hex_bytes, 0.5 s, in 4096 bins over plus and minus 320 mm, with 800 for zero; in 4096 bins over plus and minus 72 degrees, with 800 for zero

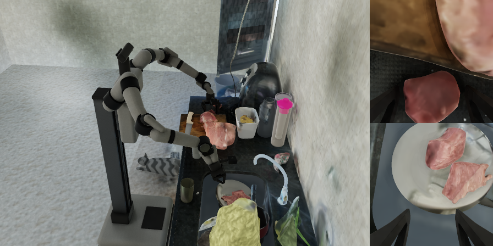R 185 1155 1196, 39 92 7, 13 2 -99, 52. L 176 1179 1839, 6 92 -38, -98 -2 -19, 73. Camera 1339, 0 56 83, 100 0 0

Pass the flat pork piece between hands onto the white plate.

7F17F98088037F67F66907FB8008058008008002C9
